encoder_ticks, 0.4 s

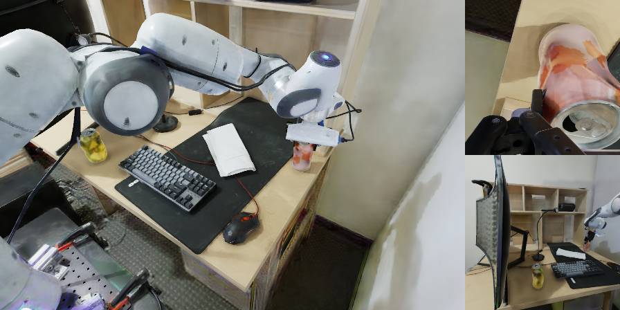R joints -20 61 -4 -59 20 131 -52, 786 -284 100, 28 9 -96, -30 95 0, 65. Camera 89 -491 632, 62 46 -64, 58 -81 -1
1821,2744,2000,1382,2273,3541,1453,65

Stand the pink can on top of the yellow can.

1820,2750,2000,1385,2273,3549,1456,64
